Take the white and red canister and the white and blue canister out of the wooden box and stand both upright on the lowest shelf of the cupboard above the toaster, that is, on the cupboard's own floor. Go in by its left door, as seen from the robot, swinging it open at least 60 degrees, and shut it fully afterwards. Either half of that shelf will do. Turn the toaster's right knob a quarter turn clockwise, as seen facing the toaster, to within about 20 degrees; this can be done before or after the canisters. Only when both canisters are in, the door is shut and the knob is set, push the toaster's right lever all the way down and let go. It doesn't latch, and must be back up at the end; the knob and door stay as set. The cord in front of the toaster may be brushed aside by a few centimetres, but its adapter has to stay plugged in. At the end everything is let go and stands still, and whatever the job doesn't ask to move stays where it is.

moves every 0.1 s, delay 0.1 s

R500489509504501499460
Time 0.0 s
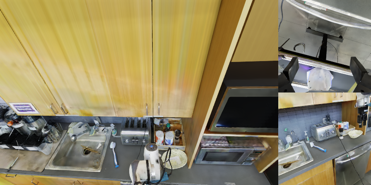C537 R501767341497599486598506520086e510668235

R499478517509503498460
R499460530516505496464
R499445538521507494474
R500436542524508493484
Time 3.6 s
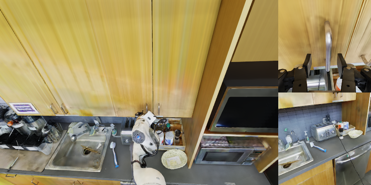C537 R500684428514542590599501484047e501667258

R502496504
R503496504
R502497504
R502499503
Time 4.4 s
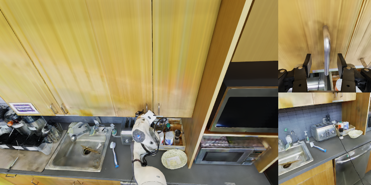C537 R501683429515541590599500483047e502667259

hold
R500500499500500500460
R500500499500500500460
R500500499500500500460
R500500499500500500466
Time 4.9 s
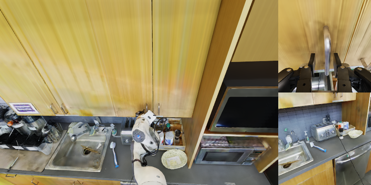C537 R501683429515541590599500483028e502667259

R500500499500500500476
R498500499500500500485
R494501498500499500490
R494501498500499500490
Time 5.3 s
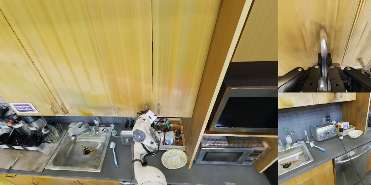C537 R502683429516541590599500483009e501667259

R494501498500499500490
R494501498
R494501498
R494501498
R494501498
R490501485500502499490
R487501472501505499490
R482501458501508499490
R478501447501510499490
R474501441501511499490
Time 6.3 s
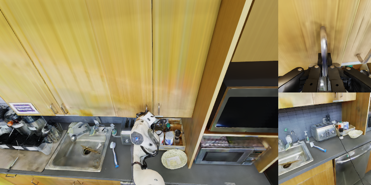C537 R501683425519540590598501479009e499667255

R469500440502511498490
R466500442503511498490
R464500445503511498490
R461500449503511498490
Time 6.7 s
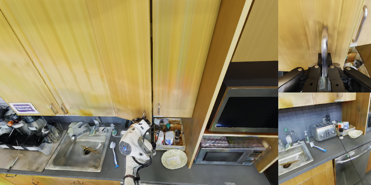C537 R495683410530539587595500468009e489669241

R459500453503510498490
R458500456503510499490
R456500460503509499490
R454500463503509500490
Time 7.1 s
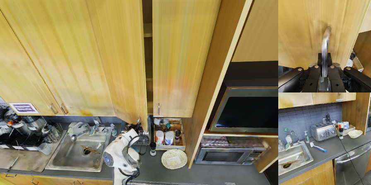C537 R486683397541536584590499457009e480675229

R454500465502509500490
R452500469502509501490
R451500472502510501490
R452500475501510501490
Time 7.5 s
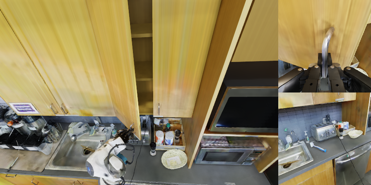C537 R473683387549532581586498449009e474680222

R453500480501511501490
R454500484501512502490
R455500486500512502490
R454500489500512502490
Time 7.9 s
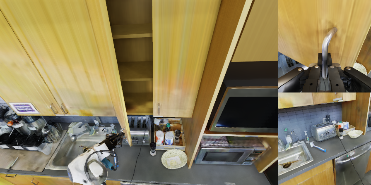C537 R459683380557529577580499440009e467684221

R452500491500512502490
R453500493500511502490
R464500496499509502490
R469500498499507502490
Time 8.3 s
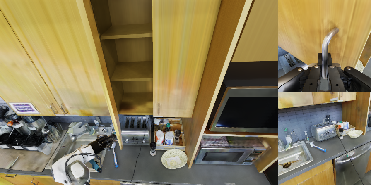C537 R446683377565527571574499432009e460688226

R474500499499507502490
R476500499499507503490
R478500500499506503490
R480500500499505503490
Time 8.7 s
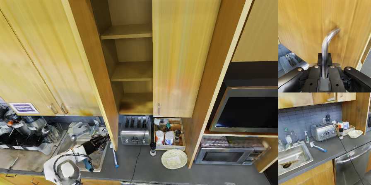C537 R439683377570526567570499428009e454690231

R483500500499504502490
R485500499498504502490
R487500499498504502490
R487500499498504503490
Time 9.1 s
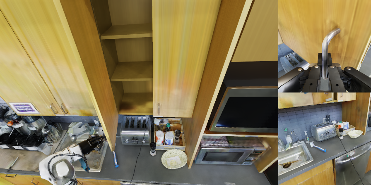C537 R434683377572525565567499426009e451692235

R487500499498503503490
R490500498498502503490
R492500498498502502490
R495500498498502502490
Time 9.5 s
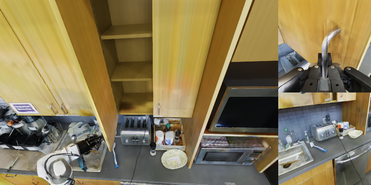C537 R432683377573525564566500425009e449693238

R496500498498502502490
R497501498498501502490
R497501497498501502490
R498500497
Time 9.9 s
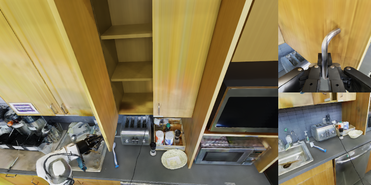C537 R431683377573525563566500424009e449694238

R499500497
R500500497
R501500497
R501500497
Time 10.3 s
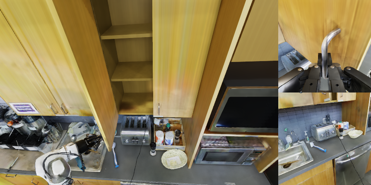C537 R430683377573527563565500424009e448694239

R501500497
R501500497
R489496491499501500540
R476493486500501500540
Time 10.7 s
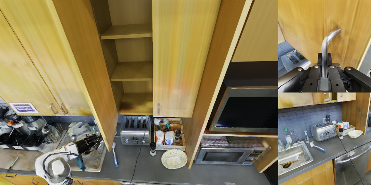C537 R430683377573528563565500424010e448695239

R466487478499496501540
R462480476500491501540
R474480482500491501540
R496483484498487503540
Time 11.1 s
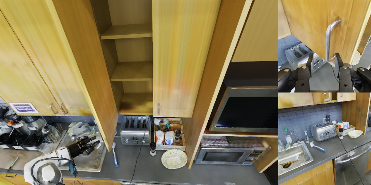C537 R420682371570530565568499427043e447696238

R517486488496482504539
R532490491494477506530
R540499493491473507521
R542510495489471507511
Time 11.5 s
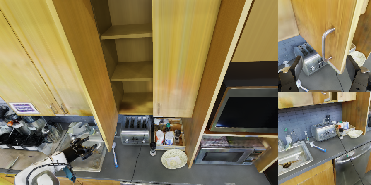C537 R421674364559532574578501438080e455692227

R540518498488470505500
R537523499488470503500
R534524499489470501500
R533525498490470501500
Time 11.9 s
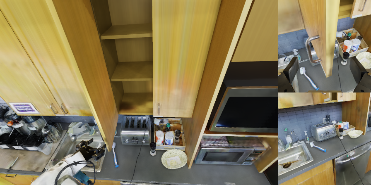C537 R433670360535542584592502461086e477684214

R532526498490470501500
R535529499490470500500
R539531500490471499500
R541536504492474499500
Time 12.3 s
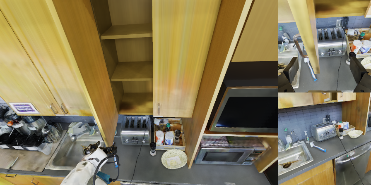C537 R444670358510551586599501488086e497680208

R540540508493477498500
R537543511494479498500
R533546516496483497500
R530547519497486497500
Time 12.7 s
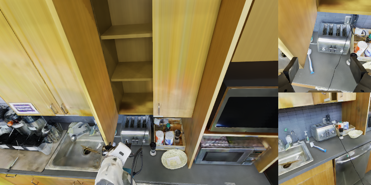C537 R459674360492556583600502508086e513680206

R528549522497488497500
R516544518498491498500
R515544519498492498500
R514544521499493498500
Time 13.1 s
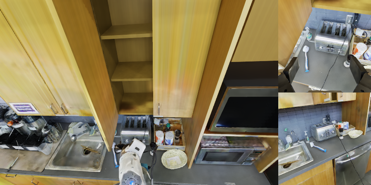C537 R471679365485557581599502517086e520681208

R518547525499493498500
R512544522499494498500
R512545524498494498500
R511546526498494498500
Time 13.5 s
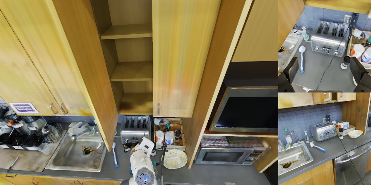C537 R481685370483556581598502519086e524680209

R515548529498493498500
R508544525498494498500
R509545526498494498500
R509545527499494497500
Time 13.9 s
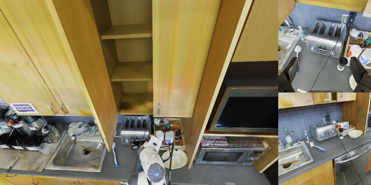C537 R490690376481556581598502521086e527679213

R513547529499493497500
R507544524498494498500
R507546525498494498500
R507546526499494498500
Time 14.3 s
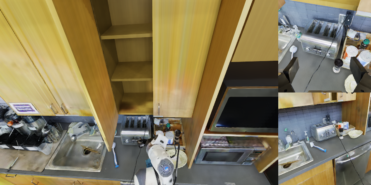C537 R499696383480555581597502523086e530677217

R510549528499493497500
R504545523499494497500
R503547523499494497500
R504547524499495497500
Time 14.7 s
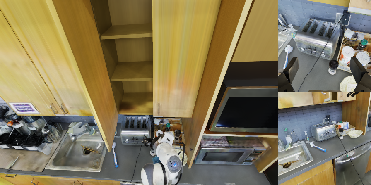C537 R507702389478555581597502525086e534676223

R507550526499495497500
R502545522499495497500
R502546522499495497500
R502547523500495497500
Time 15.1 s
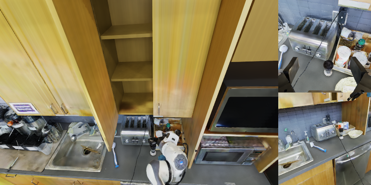C537 R515710394476554581596503527086e538676228

R505550525500496497500
R500544522500496497500
R500545521500496496500
R500545522501497496500
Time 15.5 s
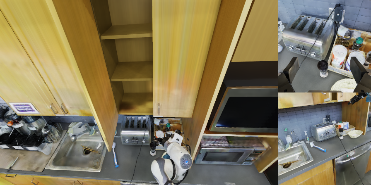C537 R523719399475553581596504527086e544676234

R503549523501497496500
R498542519501497496500
R497543519501497496500
R498543519502497496500
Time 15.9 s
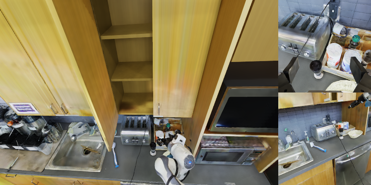C537 R530728404475552582596504527086e549678241

R500548520502498496500
R495540516501497496500
R494540515502497496500
R494539516503497496500
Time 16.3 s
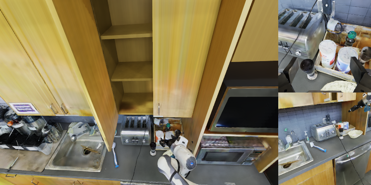C537 R536739408477551583597504525086e554681249

R496543517504498497500
R490535514504497497500
R489535513504497498500
R490535514505497498500
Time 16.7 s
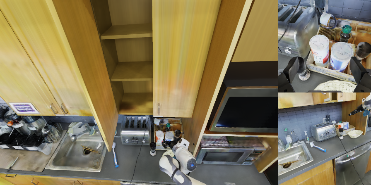C537 R542750412480551584598503522086e559684256

R493537515506497498500
R489531513506496498500
R487527513506496498500
R485520513506496497500
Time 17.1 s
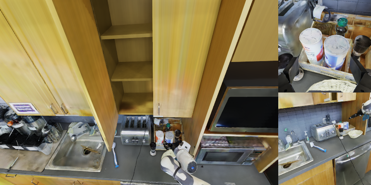C537 R547761414482549585598504519086e565690262

R485516513506496497500
R484513512506495496500
R483509511506495496500
R482506510506495496500
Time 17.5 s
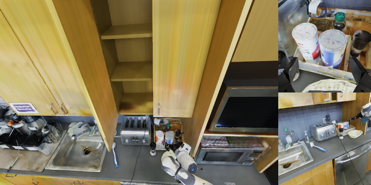C537 R550768416482549586598504518086e569695265

R481504510506496496500
R480503510506496496500
R480502510506496496500
R480502509506495496500
